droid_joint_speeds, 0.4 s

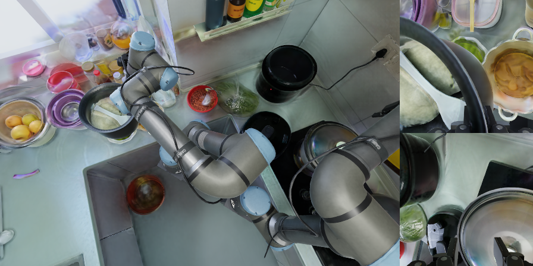R joints -115 -101 -73 -101 115 -9, 489 -465 375, 13 40 -91, -28 -86 -42, 43. L joints -16 -54 -123 -84 114 16, 104 472 304, -32 27 -91, 79 -44 -42, 16. Camera -116 -6 1060, 29 17 -94, 50 -87 0

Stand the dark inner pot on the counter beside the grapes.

[0.00, 0.00, 0.00, 0.00, 0.00, 0.00, 0.51, 1.08, -0.01, -0.10, 0.49, -0.35, 1.17, 1.00]
